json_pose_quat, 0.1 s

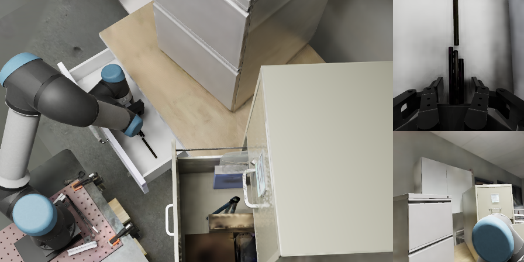R 443 208 -115, -3 -28 -96, -100 3 3, 43. Camera 196 -540 1645, 22 30 -93, 80 -60 0
{"arm": {"position": [0.443, 0.208, -0.115], "rotation": [0.110, 0.690, -0.709, 0.090], "gripper": 0.043}}

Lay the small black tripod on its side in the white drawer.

{"arm": {"position": [0.442, 0.208, -0.089], "rotation": [0.110, 0.691, -0.708, 0.091]}}
